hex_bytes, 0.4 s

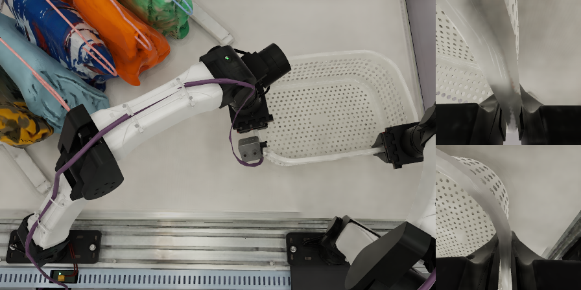R 349 747 224, 12 97 20, 16 18 -97, 12. L 81 749 334, 27 96 8, -95 28 -14, 10. Camera 869, 1 95 30, 100 -1 0

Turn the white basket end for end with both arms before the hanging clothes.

7F480C80C7FA7F97FBFFF80F7F280F7F8800817FFF
